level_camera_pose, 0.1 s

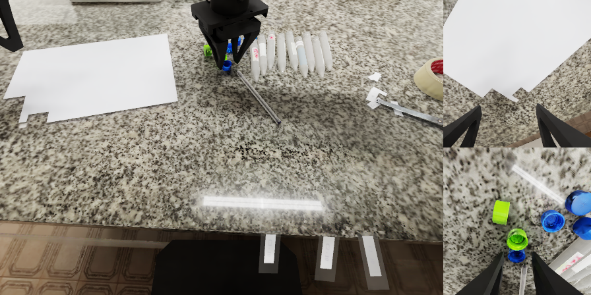R 13 238 330, 0 100 0, 87 0 49, 34. L -288 145 254, 0 100 1, 83 0 -55, 64. Base. Camera 258, 0 87 50, 100 -1 0
R503560332500600500587500549034 L428536313500600501583500445064 B500500500

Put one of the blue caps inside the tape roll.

R503561332500600499587500548035
